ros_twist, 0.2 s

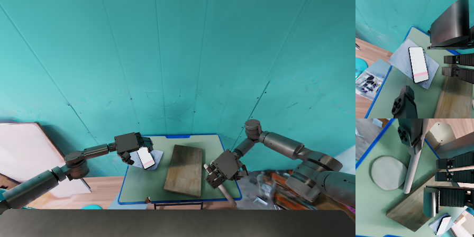R 327 -219 83, 3 2 -100, 13 -99 -2, 47, tips -59 -63 139, -71 -119 138, -46 -135 136, -5 -90 64. L 444 220 122, -5 3 -100, 80 -60 -6, 91, tips -59 64 141, -78 163 130, -58 192 129, -11 105 33. Base. Camera 55 -2 735, 75 0 -66, 0 -100 0

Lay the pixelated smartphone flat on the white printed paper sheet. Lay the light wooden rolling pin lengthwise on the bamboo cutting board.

right_twist: {linear: {x: 0.002, y: 0.005, z: -0.025}, angular: {x: 0.01, y: 0.00, z: 0.00}}
right_gripper: {position: 0.050}
right_thumb: {thumb_x: 0.000, thumb_y: 0.000, thumb_z: 0.000}
right_index: {index_x: 0.000, index_y: 0.000, index_z: 0.000}
right_middle: {middle_x: 0.000, middle_y: 0.000, middle_z: 0.000}
right_ring: {ring_x: 0.000, ring_y: 0.000, ring_z: 0.000}
left_twist: {linear: {x: 0.000, y: 0.001, z: 0.004}, angular: {x: 0.00, y: 0.01, z: 0.00}}
left_gripper: {position: 0.092}
left_thumb: {thumb_x: 0.000, thumb_y: 0.000, thumb_z: 0.000}
left_index: {index_x: 0.000, index_y: 0.000, index_z: 0.000}
left_middle: {middle_x: 0.000, middle_y: 0.000, middle_z: 0.000}
left_ring: {ring_x: 0.000, ring_y: 0.000, ring_z: 0.000}
cmd_vel: {linear: {x: 0.000, y: 0.000}, angular: {z: 0.00}}
